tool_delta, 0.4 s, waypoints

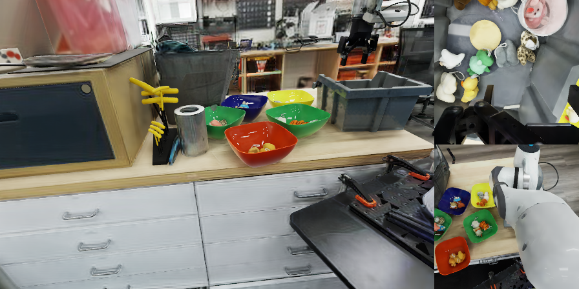R 521 172 910, -2 100 1, -98 -2 -19, 84. Camera 398, -3 47 88, 100 7 0

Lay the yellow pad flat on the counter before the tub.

R524443528501504497501
